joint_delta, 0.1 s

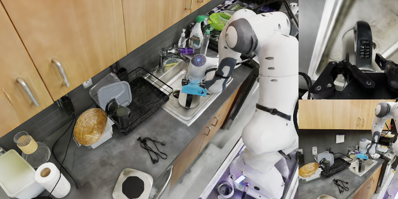R joints -31 34 -7 -126 -72 173 99, 468 -313 85, 13 -31 -94, 91 42 -1, 66. Camera 86 558 1052, 42 -50 -76, -76 -64 0

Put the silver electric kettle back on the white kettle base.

R512595480584474525529499
